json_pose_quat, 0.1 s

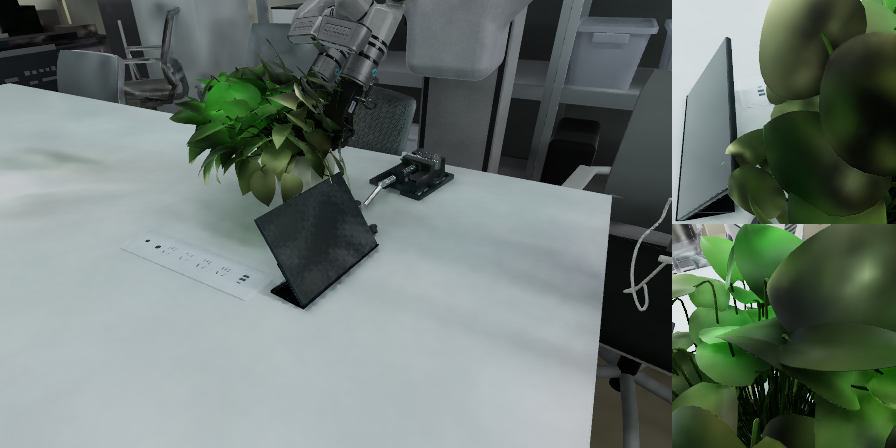R 425 -195 131, 72 -14 -68, -27 -96 -9, 4. L 462 -88 131, 51 -22 -83, -27 -96 8, 4. Camera 1080 322 419, -73 -45 -51, -51 86 -2
{"right": {"position": [0.425, -0.195, 0.131], "rotation": [0.013, 0.904, -0.146, 0.402], "gripper": 0.004}, "left": {"position": [0.462, -0.088, 0.131], "rotation": [0.079, 0.949, -0.121, 0.279], "gripper": 0.004}}

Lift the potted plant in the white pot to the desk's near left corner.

{"right": {"position": [0.425, -0.195, 0.137], "gripper": 0.000}, "left": {"position": [0.462, -0.088, 0.136], "gripper": 0.000}}
